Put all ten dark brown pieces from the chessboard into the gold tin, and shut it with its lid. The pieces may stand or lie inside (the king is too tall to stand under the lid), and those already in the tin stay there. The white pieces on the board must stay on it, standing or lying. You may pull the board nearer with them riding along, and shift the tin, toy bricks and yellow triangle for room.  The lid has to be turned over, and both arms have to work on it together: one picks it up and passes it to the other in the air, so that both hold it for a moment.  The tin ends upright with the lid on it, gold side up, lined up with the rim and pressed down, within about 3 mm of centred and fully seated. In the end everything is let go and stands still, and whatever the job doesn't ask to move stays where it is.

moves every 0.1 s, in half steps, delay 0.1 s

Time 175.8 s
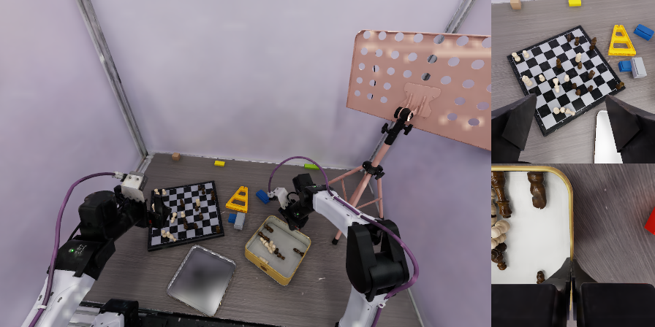C545 R551691358469593521562503578002 L437642350528538588596495471086

R530496541504534495499
R530496541504536495499
R526496539507532494499
R526496539507536494499
R526496539507538494499
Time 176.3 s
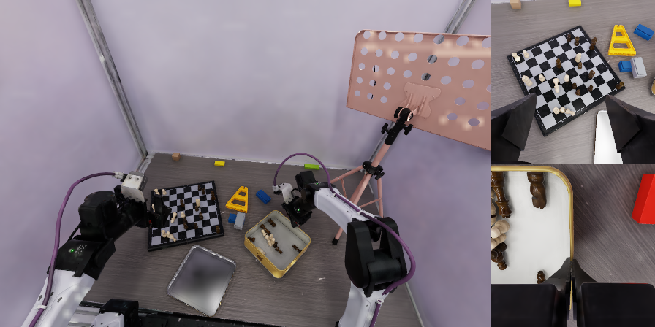C545 R553691361473593524574504567002 L437642350528538588596495471086

R522496538507532494499
R522496538508534495498
R520496537508536495499
R520496537508538496498
R520496539508538496499
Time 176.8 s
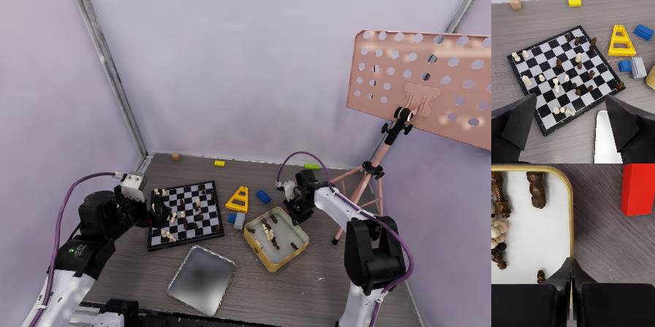C545 R554691362478594527584503555002 L437642350528538588596495471086

R517496536508534496499
R517496536508530496499
R515496533508524496499
R514496533508520496499
R512496530508516496499
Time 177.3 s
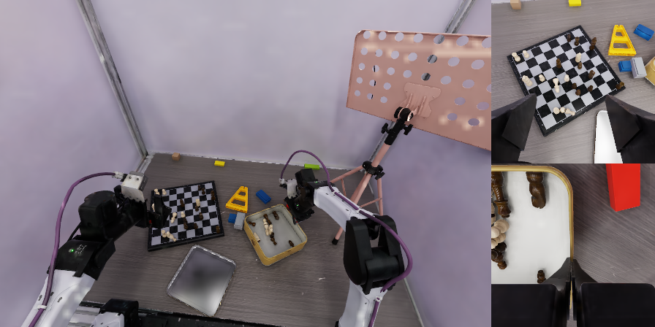C545 R555691364483594529590503543002 L437642350528538588596495471086

R513496528508514496499
R512496526508510496499
R512496526508510496499
R511496523508508496499
R511496523508506496499
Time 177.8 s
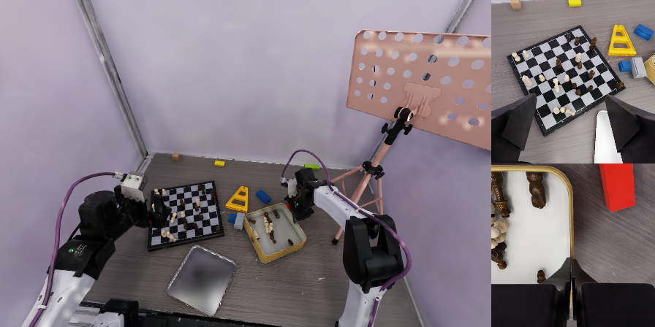C545 R555691365484594530592503539002 L437642350528538588596495471086

R509496522508506496499
R510496521508504496499
R507496515505502498499
R506498513
R505498510
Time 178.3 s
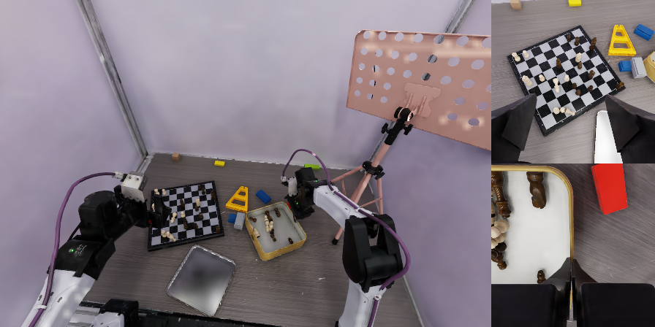C545 R556691366486594532593501537002 L437642350528538588596495471086

R502498507
hold
hold
hold
hold
R498498499502498501529 L506510507497504503460
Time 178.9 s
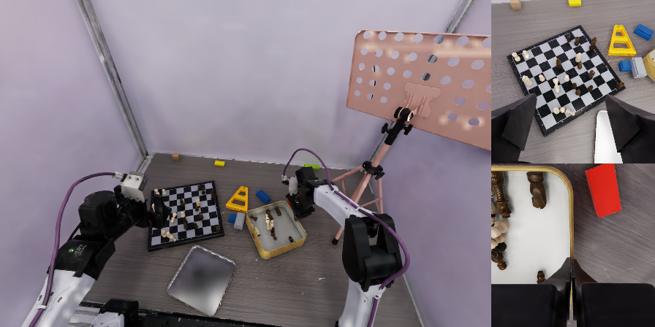C545 R557691367487593533593500536002 L437642350528538588596495471086

R498498499502498501529 L513522511492506505460
R498480499500498500525 L527544525483512511460
R498464495 L539560533477518515481
R498464493 L530542528484516515486
R498444489 L529534532488516515495
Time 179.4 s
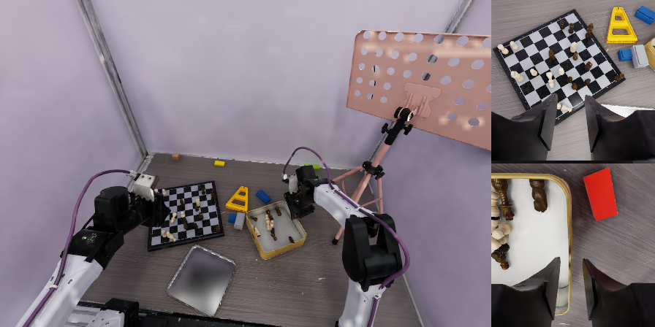C545 R557689369487593535593499536030 L441652353532550581594495466033

R501428479 L528522534492516516500
R500418477494500500500 L532514535494518515500
R501408462499500502515 L537526539490518516500
R503408439503500503515 L535532538487518517500
R505406423505502504511 L537532539487520517500
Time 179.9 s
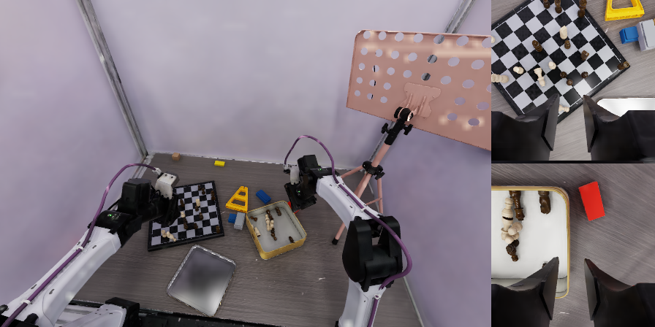C545 R556679371487592537593499536039 L447662358535564569590497457030

R506404408515504506500 L536534541487520517500
R508418396519504507500 L535536538486520516500
R507440388518506509500 L534540534486520516500
R506444398524506511500 L533538531484520515500
R503446410527508512500 L532540524484520515500
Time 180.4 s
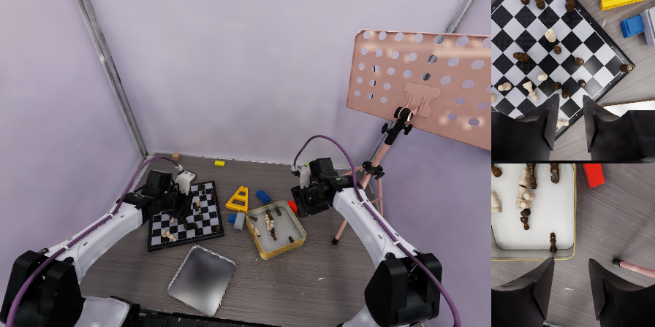C545 R559664356485588546594497535045 L454672365536574557585499448030

R502446413529508513500 L530538522482518515500
R501446415529508515500 L524530515486516514500
R501450415529506515500 L520522509488514510500
R500454413527506514500 L513514505490512509500
R501458411525506513500 L508504501493508506500
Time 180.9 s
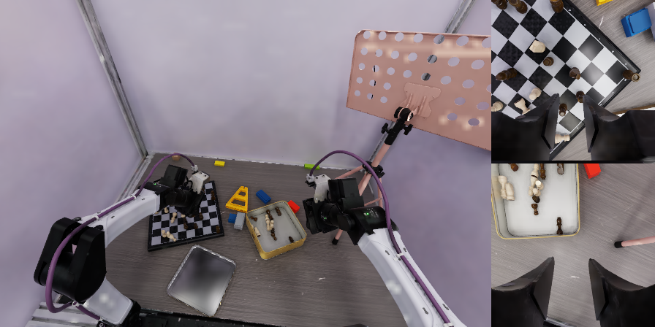C545 R560653340483576562595496531045 L459680370535582546581499441030

R501460411525506513500 L505500498496506505500
R500466413523506513500 L505498493497506503500
R499486432511504510500 L503496492499506504500
R497496437505502508500 L503496492499504504500
R497504444502502507500 L502496494
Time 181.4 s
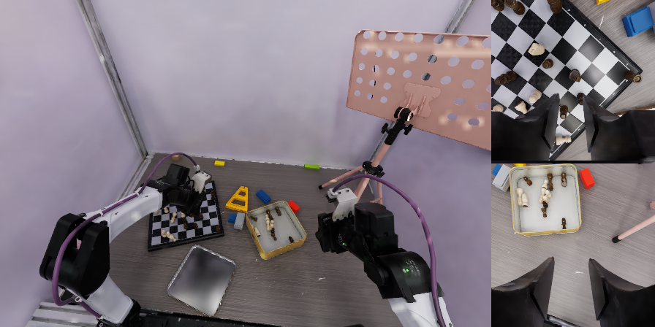C545 R562642327481561577596496527045 L459680371534583544580499440030

R497508444500502506500 L504496495
R498510446500502506500 L501494498
R501506451502504505500
R501510462
R501516468497502503500
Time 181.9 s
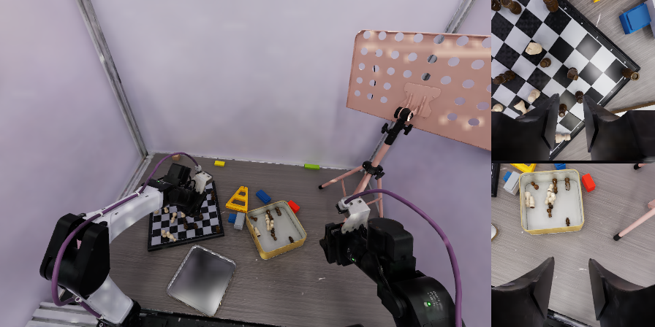C545 R562637319479553582596498526045 L460680370534584543579500438030

R501520473495504502500
R502516471
R503514469499504502500
R502514471
R504514478
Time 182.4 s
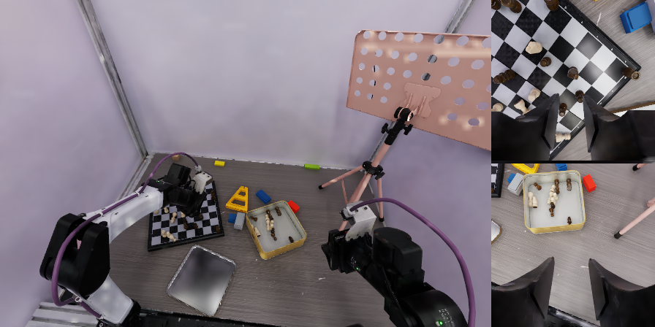C545 R562636315478551583597499526045 L460680370534584543579500438030

R504518484
R502520488495502502500
R502518490
R502518490
R500518489
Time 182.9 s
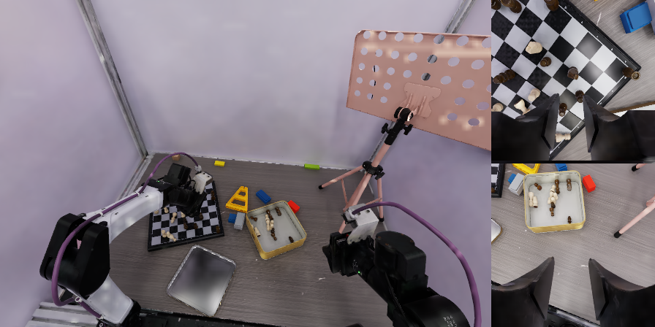C545 R562636314479550584597499526045 L460680370534584543579500438030

R499518491
R500512494
R499508497
hold
hold
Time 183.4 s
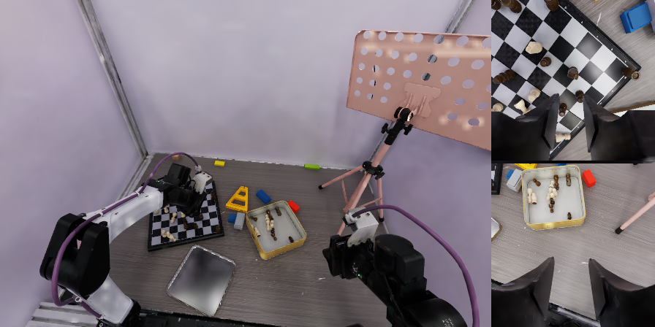C545 R562638313479552583597500524045 L460680370534584543579500438030

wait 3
L503508503
L506518507
L511534510
L514548514
L511558510
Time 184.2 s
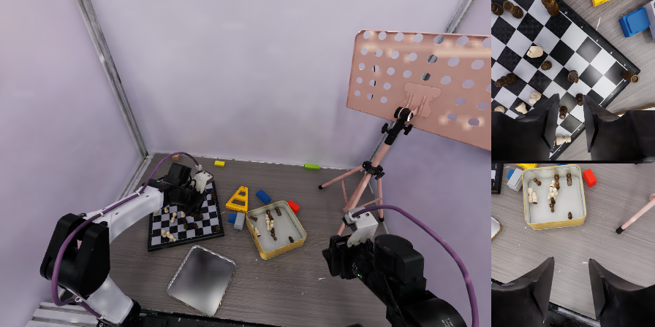C545 R562638313479552583597500525045 L461680371534582545578501438030

L507564505493500502500
L502560501493498502500
L502552501
L501550496
L501548496
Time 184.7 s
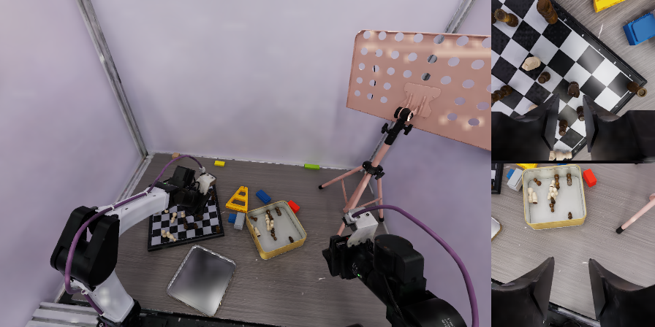C545 R562638313479552583597500525045 L462685374535582545578501437030

L500548494493498502500
L500548494493498502500
L498548493493498502500
L499542491493498502500
L497538490493498502500
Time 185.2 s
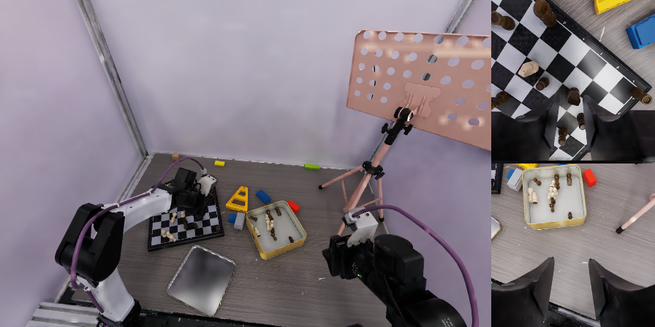C545 R562638313479552583597500525045 L463688375535582545578501437030

L498532489493498502500
L496532488493498502500
L495534485493498502500
L495534485493498502500
L494530487493498502500
